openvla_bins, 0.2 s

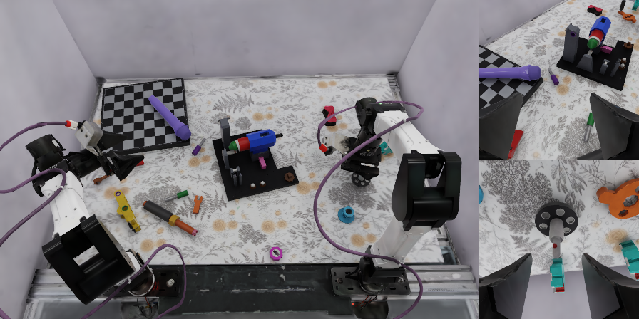R 374 26 992, 0 51 86, 20 -84 50, 57. L -285 -33 874, 75 -52 40, 66 64 -40, 80. Camera 963, -2 -51 -86

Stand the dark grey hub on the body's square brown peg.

128 128 128 128 128 129 154 128 128 128 126 128 127 220
